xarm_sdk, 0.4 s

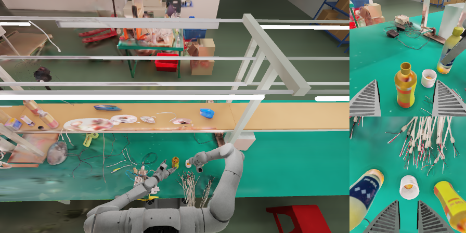R 503 -234 178, 31 9 -95, -25 97 1, 34. L 468 -39 228, 68 -48 -56, -58 -82 0, 103. Camera -59 -32 1576, 62 -3 -79, -3 -100 2
right.set_servo_cartesian([502.6, -234.2, 178.2, 179.5, 18.6, -165.9])
right.set_gripper_position(242)
left.set_servo_cartesian([467.6, -38.6, 227.9, -179.9, -56.0, -35.3])
left.set_gripper_position(732)

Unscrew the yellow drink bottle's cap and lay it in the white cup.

finish()
